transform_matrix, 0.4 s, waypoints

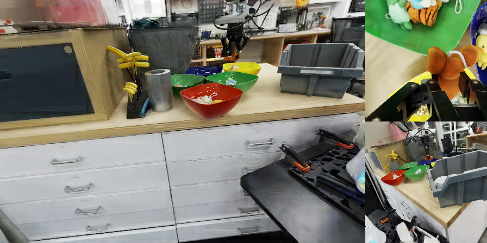R 643 -29 155, -2 1 -100, 88 48 -1, 31. Camera -96 574 309, 82 -33 -48, -41 -91 -8
matrix: -0.477 0.879 -0.025 0.643 0.879 0.477 0.014 -0.029 0.024 -0.015 -1.000 0.155; gripper: 0.031

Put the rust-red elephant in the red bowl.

matrix: -0.428 0.904 -0.002 0.536 0.904 0.428 0.000 0.106 0.001 -0.002 -1.000 0.155; gripper: 0.000
